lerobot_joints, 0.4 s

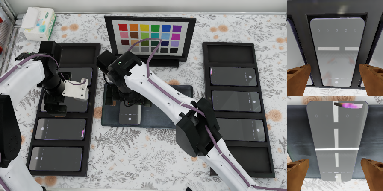R joints 47 154 147 -82 1 48, 351 70 32, 1 1 -100, -3 -100 -1, 96. L joints -2 111 76 -53 -1 89, 361 297 40, 4 1 -100, -100 0 -4, 89. Camera -6 -3 863, 42 3 -91, 2 -100 -2
{"right_j1.pos": 46.9, "right_j2.pos": 154.1, "right_j3.pos": 147.2, "right_j4.pos": -82.0, "right_j5.pos": 0.6, "right_j6.pos": 47.6, "right_grip.pos": 98, "left_j1.pos": -2.0, "left_j2.pos": 111.2, "left_j3.pos": 76.2, "left_j4.pos": -52.7, "left_j5.pos": -1.3, "left_j6.pos": 88.9, "left_grip.pos": 90}

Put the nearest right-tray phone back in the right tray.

{"right_j1.pos": 46.9, "right_j2.pos": 154.8, "right_j3.pos": 147.5, "right_j4.pos": -82.9, "right_j5.pos": 0.2, "right_j6.pos": 47.6, "right_grip.pos": 99, "left_j1.pos": -2.0, "left_j2.pos": 111.2, "left_j3.pos": 76.2, "left_j4.pos": -52.7, "left_j5.pos": -1.3, "left_j6.pos": 88.9, "left_grip.pos": 90}
